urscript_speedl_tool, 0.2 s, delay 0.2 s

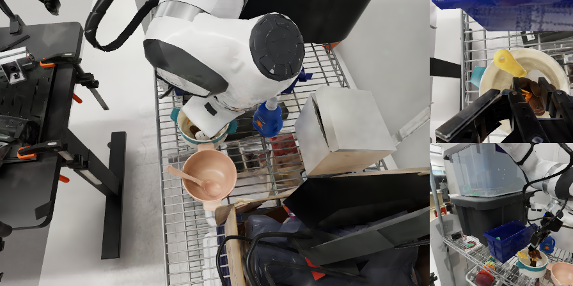R -16 513 350, -24 89 39, 97 22 10, 26. Camera 611, 0 89 45, 100 0 0

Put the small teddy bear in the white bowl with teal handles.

speedl(in_tool([-0.008, -0.002, 0.023, 0.02, 0.01, 0.00]), a=5)
rq_move(255)
